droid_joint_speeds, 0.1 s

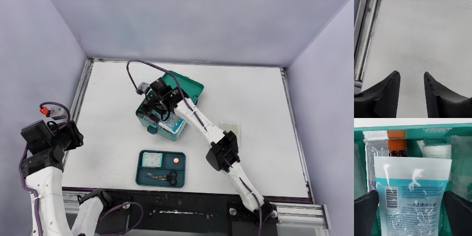R joints 43 151 149 -57 -10 -16, 417 118 85, 25 48 -84, 88 -47 -1, 84. L joints 31 58 48 -38 10 10, 243 424 175, 66 20 -72, 28 -96 0, 34. Camera 49 10 866, 39 2 -92, 5 -100 0

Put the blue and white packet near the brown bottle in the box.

[-0.01, 0.07, 0.06, -0.02, -0.03, 0.01, 0.53, 0.00, 0.00, 0.00, 0.00, 0.00, 0.00, 0.63]
